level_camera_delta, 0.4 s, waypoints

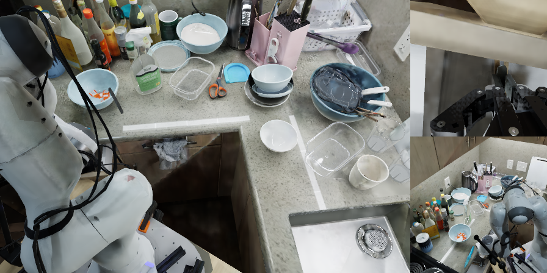R -455 982 494, -3 100 8, -94 0 -33, 12. Camera 880, 0 84 54, 100 0 0

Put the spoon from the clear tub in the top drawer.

R500504501501500500515
